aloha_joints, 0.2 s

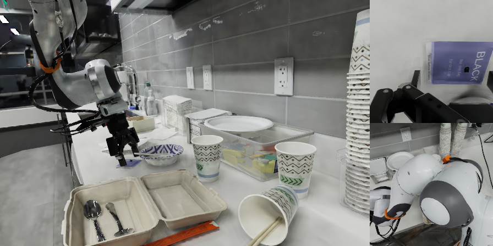R joints -20 25 44 -126 -50 135 117, 514 182 12, 12 -22 -97, 84 54 -2, 89. Camera 151 -544 307, 63 75 -21, 75 -66 -7
[-0.355, 0.429, 0.774, -2.205, -0.865, 2.363, 2.043, 1.00]

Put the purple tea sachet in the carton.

[-0.354, 0.452, 0.761, -2.204, -0.890, 2.398, 2.055, 1.00]
